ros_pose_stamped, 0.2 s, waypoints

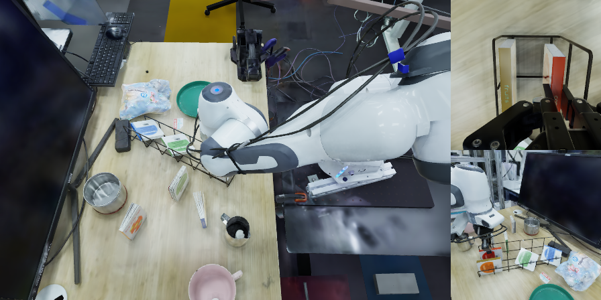R 409 55 101, 1 2 -100, 45 89 2, 14. Camera 367 506 972, 2 -50 -87, -100 -3 0
pose: {position: {x: 0.4085, y: 0.0548, z: 0.1009}, orientation: {x: 0.230, y: 0.973, z: 0.009, w: 0.003}}
gripper: {position: 0.0141}

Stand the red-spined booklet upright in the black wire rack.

pose: {position: {x: 0.4069, y: 0.0491, z: 0.0948}, orientation: {x: 0.229, y: 0.973, z: 0.015, w: 0.004}}
gripper: {position: 0.0002}
